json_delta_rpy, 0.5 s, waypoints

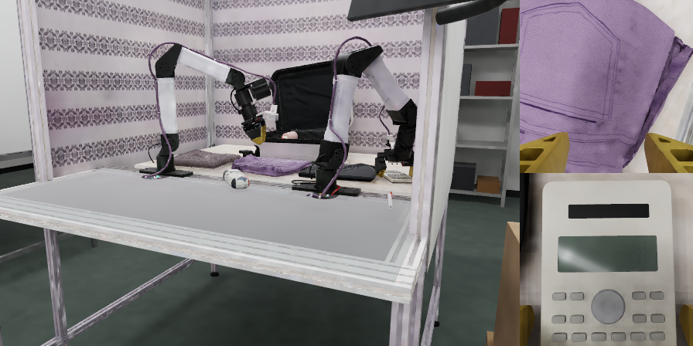R 279 -465 13, 45 22 -86, 44 -90 1, 93. L 187 10 117, 11 -36 -93, -97 -26 -1, 47. Camera -1213 -687 312, 88 44 -20, 45 -89 0

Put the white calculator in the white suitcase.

{"right": {"position": {"x": -0.4, "y": 0.8, "z": -6.0}, "rotation": {"roll": 0.6, "pitch": 0.6, "yaw": 0.3}}, "left": {"position": {"x": -80.9, "y": -5.9, "z": -3.9}, "rotation": {"roll": -2.8, "pitch": -0.4, "yaw": -26.4}}}
